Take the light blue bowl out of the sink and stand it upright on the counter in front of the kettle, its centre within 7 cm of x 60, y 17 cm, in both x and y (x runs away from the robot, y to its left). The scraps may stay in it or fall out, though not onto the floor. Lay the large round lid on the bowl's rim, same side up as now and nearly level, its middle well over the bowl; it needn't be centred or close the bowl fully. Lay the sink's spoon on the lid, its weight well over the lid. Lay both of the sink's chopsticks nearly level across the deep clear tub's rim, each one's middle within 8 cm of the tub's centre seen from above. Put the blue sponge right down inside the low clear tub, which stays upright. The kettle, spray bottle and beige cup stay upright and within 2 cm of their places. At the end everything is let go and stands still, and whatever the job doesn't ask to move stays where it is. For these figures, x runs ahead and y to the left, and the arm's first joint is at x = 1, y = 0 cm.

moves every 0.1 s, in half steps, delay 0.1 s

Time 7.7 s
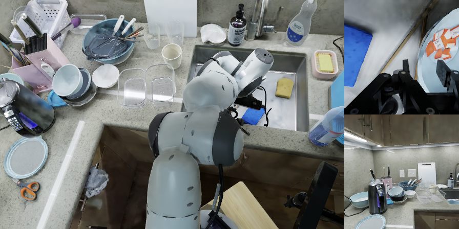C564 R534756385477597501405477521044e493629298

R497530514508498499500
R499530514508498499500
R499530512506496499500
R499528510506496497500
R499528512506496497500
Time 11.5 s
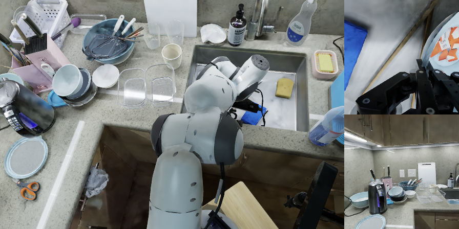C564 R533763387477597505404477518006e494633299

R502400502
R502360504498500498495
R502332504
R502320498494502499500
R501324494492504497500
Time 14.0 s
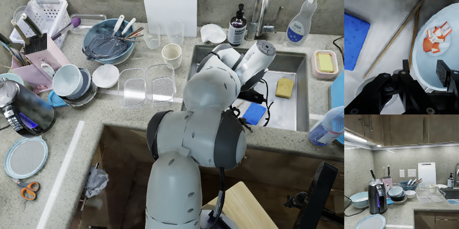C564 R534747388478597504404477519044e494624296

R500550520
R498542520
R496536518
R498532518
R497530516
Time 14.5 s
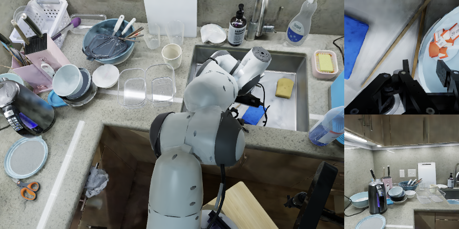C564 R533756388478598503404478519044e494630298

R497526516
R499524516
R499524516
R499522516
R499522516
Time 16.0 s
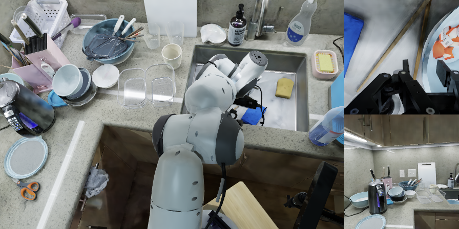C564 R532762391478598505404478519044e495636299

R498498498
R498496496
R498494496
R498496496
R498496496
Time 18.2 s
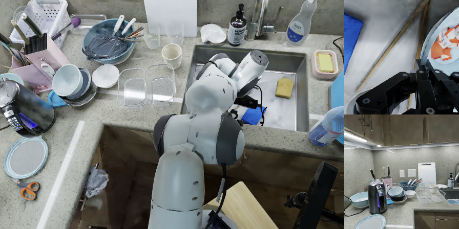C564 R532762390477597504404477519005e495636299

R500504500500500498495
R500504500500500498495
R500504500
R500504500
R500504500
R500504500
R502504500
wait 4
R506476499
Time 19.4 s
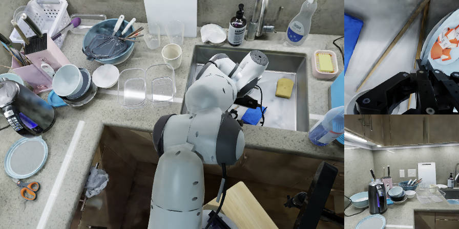C564 R532762390478597504404477519005e495635299

R514450497
R520406496
R524364498
R518330498498502502495
R512314499
R508314497496504504495
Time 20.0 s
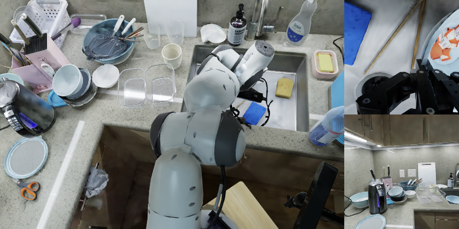C564 R536747392479598506404478518005e494628297

R506320495494504503495
R497328490494504501495
R489334489494504501495
R466348479494504501495
R449360468494504501496
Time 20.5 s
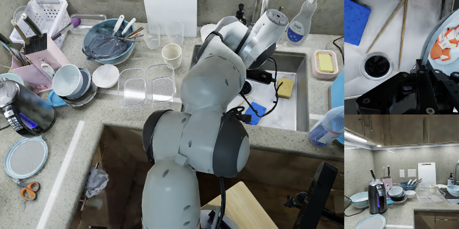C564 R536716393478597507405477520005e493614290

R434388458494504501496
R427410450494504501495
R421432443494504499495
R421446441494504499495
R425452442
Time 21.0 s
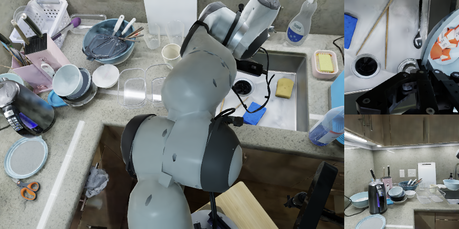C564 R522699389477597506405476522005e486601281

R425458444
R425460446500504498495
R425462446
R425466446
R423468446500506498495
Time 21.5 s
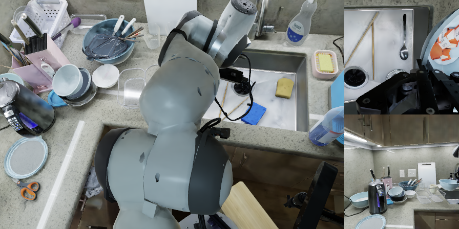C564 R506696380477597505406476523005e480592271

R423470448
R423470450
R424470452
R424470454
R422470455
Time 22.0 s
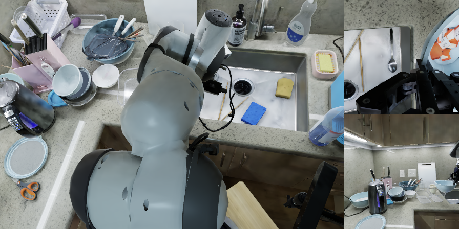C564 R490696371477597504406477525005e477585261

R422468457502504498496
R424468458504504498496
R424468458504506498496
R424468458504504498496
R424468460502504498496
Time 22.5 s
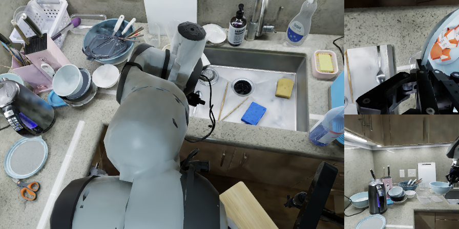C564 R473696362477597504406477526005e476581252

R424466462
R427466464504504498496
R427466466504504498496
R427468466504506498496
R425468466504506498496
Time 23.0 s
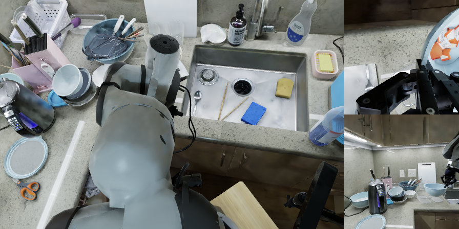C564 R457696354477597504406477527005e475579244

R425468466504504498496
R425470466506504497496
R425470468506504497496
R425472470506504497496
R423472471504504498496
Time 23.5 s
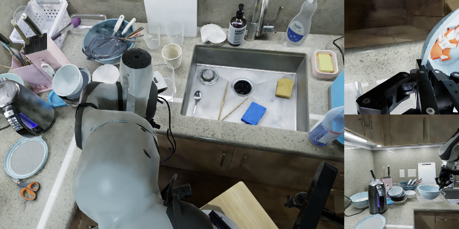C564 R440697345478597504407477528005e475577239

R423474473504504498496
R423476475504504498496
R423478475506506497496
R422480475506506497496
R422482475506506499496
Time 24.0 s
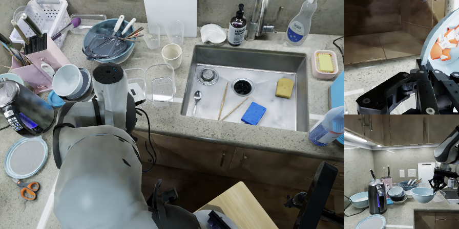C564 R424698337478598504407478529005e473577236

R422484475504504500496
R422488477
R422494479
R420502483
R418510485
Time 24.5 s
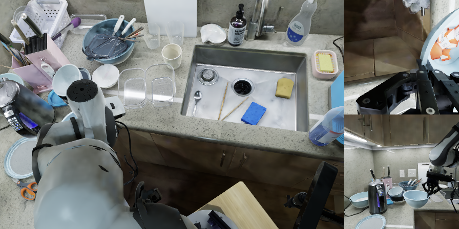C564 R409701328478598505407478529005e471577235

R419520489
R417526491
R415530493
R413532494
R422538499
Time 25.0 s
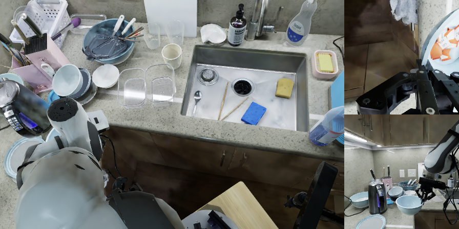C564 R396708320479598505407478529005e466578238

R430538506
R445528515
R460524524
R469520531
R473514532
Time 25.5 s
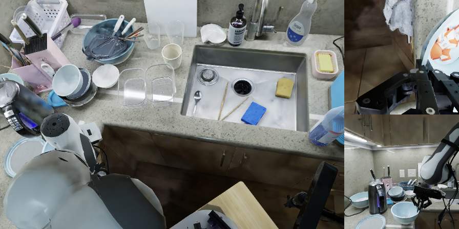C564 R389717316480598506406479529005e459580243

R473510532
R471508531
R471504531
R468502529
R468500529
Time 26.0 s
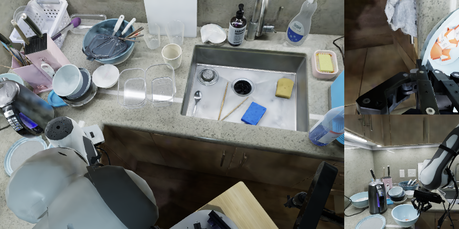C564 R390723316481598506406480529005e457582246

R468500529
R470504527
R472502527
R472502525
R474500524
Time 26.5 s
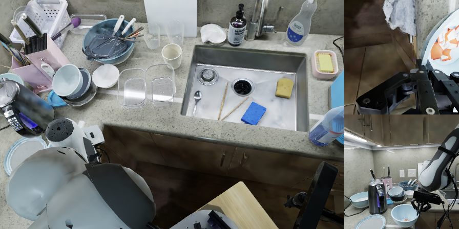C564 R389723317480598508407479529005e456583247

R474502522
R474500522
R474500522
R478500522
R481500518
R487500515
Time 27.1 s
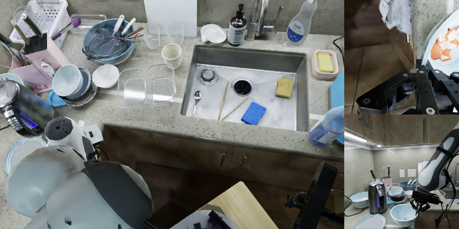C564 R387723318479598508407478530005e455583248

R493500509
R498500504
hold
hold
hold
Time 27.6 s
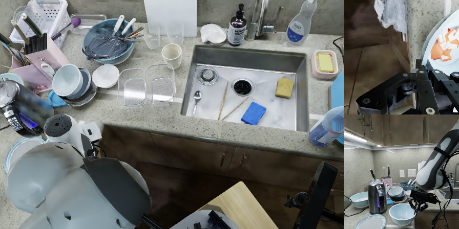C564 R385724320479597507407477530005e454584249

hold
hold
R504500500500500500533
R504500498500500500533
R502500498500500500533
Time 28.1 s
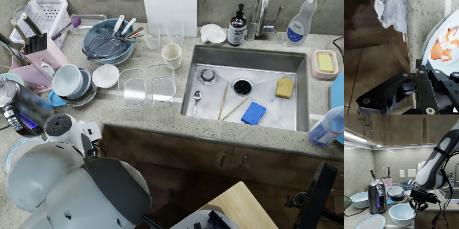C564 R386724320479597507407478530011e454584249

R500496500502500500521
R498492502502500500508
R498490502
R498490502
R498490502
R498492502
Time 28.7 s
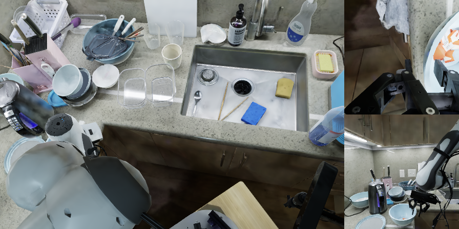C564 R386725320479598506407478530038e454584250

R500492500
R500494500
R502496498
hold
R502500496
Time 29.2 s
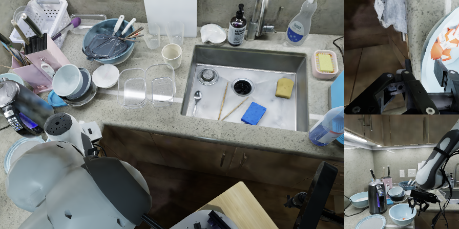C564 R385723320478597507407477530038e454584250

R504502496
R504502496
R504502498
R506502497
R506502499
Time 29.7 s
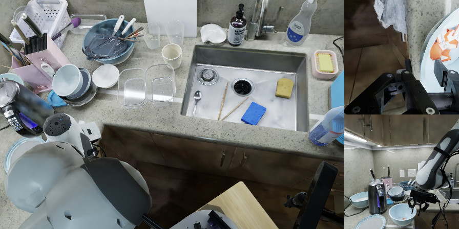C564 R385723320479597507407478530038e454584249

R504500500
hold
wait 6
R506478497
R512452497
R511416493
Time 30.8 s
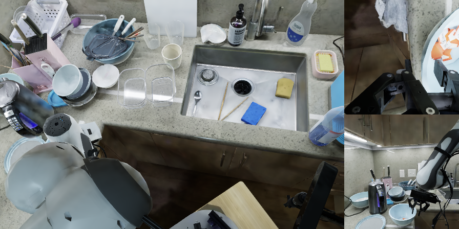C564 R386723320479598507407478530038e455583248

R511388485
R484396479498512498500
R460414475496522498500
R436446476496530496500
R418472479494530495500
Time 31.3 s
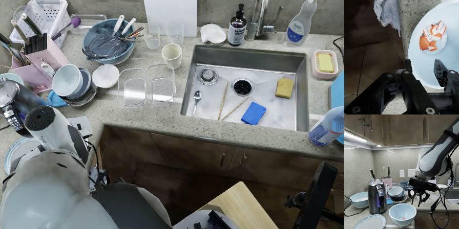C564 R384705318480598509410478537038e462579239

R404488486494530495500
R397496493494530495500
R394504499492530495500
R392508501491530493500
R390514504491532493500
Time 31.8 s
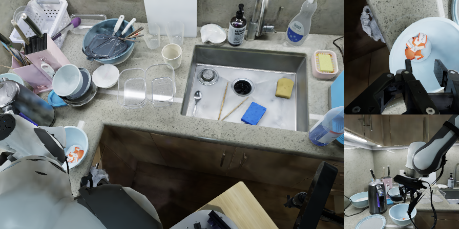C564 R370700312485598511419481555038e459580239

R388518504491536493500
R390530502491532493500
R390540500491528493500
R394550501494518495500
R396558503496510496500
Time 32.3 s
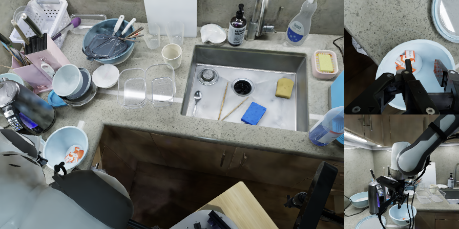C564 R354702310490599511432486572038e449584244

R402566503496504496500
R406568502
R428554504
R434552506
R440548507
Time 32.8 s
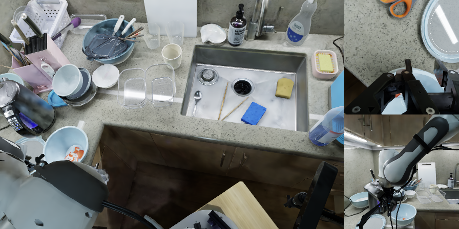C564 R340710308492599510434487574038e438591249

R444546507
R452542506
R456540506
R460538505
R464534507
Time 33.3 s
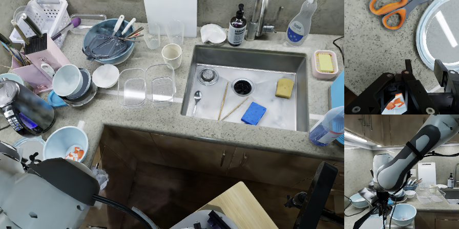C564 R334715307492599510434487574038e433595251

R466534507
R466532507
R468532507
R468534507
R472530506
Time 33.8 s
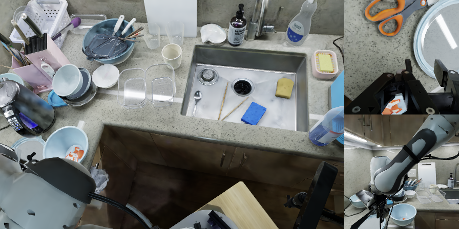C564 R331717307492599510434487574038e430598252

R476526506
R481522508
R483520508
R485518507
R488514505
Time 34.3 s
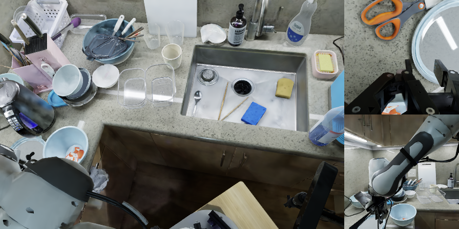C564 R329719307492599509434488574038e428600253

R492508503
hold
R502496498
R504494498
R504494496
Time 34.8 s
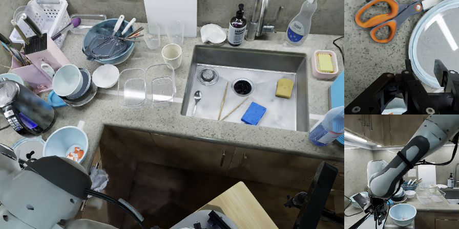C564 R327721308493599509434488574038e426602254

R506494495
R506496495
R506496497
R506496497
R506496497
R506496497
R506498495
R506500495
R506502495
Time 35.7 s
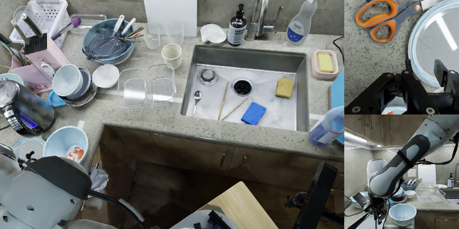C564 R327721308493599509434488574038e427602254

R504502498
hold
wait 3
R496520500
R494540499
R492560499
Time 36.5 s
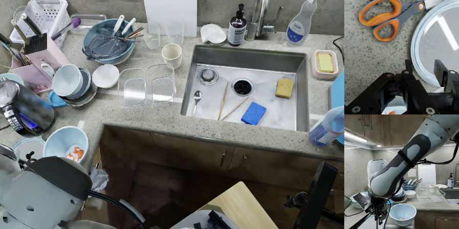C564 R329721307493599509433489574038e427602254

R488570499
R486566501
R484558505
R485548507
R485534507
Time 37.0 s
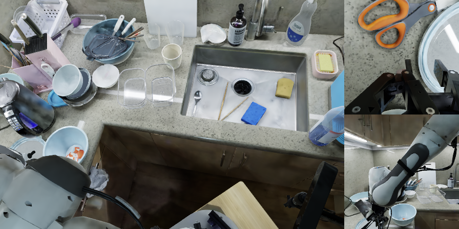C564 R329730306493599508433490574038e425604255

R485530509
R485528509
R485528511
R485530511
R485530511
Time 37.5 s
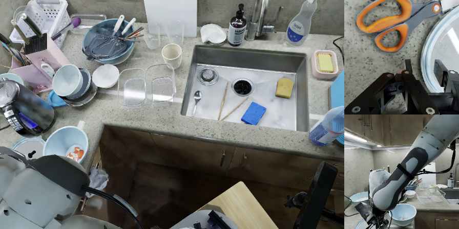C564 R329734306493599507433490574038e424606256

R483530512
R483530512
R483524512
R483520512
R483516512
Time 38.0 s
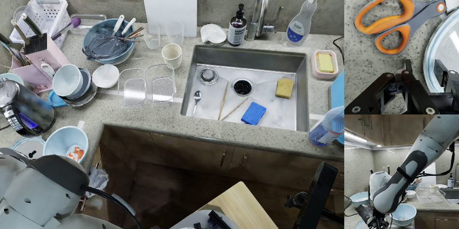C564 R329736306493599507433490574038e423607256

R483514512
R483512512
R483512510
R487510507
R491506507
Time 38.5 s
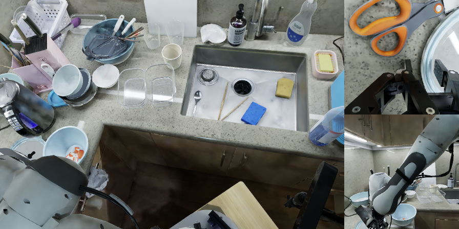C564 R328738306492599508433489573038e422609256

R496502504
hold
hold
R504498498
R504498498
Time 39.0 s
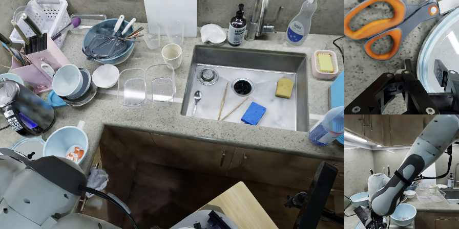C564 R327738307492599509434488574038e420610257

R504498498
R504498498
R504498498
R504498498
R504498498
R504498498
R504498498
R504498498
R504498498
R504498498
R504498498
R504498498
R504502498
R504506498
R504510498
R504512498
R504512498500500500463
R504512498500500500463
R504512498500500500463
R504508498500500500479
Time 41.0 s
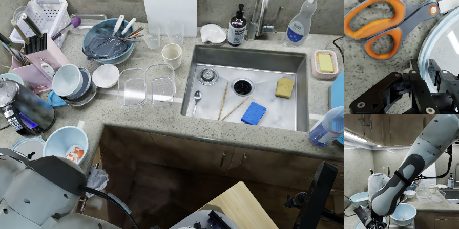C564 R327738307492599509434488574017e421610257

R502506498500500500489
R502506498500500500489
R502506498500500500489
R502506498
R502506498
R502506498
R502506498
R502506498
R502506498
R502506498
R502506498
R502506498
R502506498
R502506498
R502506498
R501488492502500504490
R499468486505500506490
R493450470507500507490
R486432459509500509490
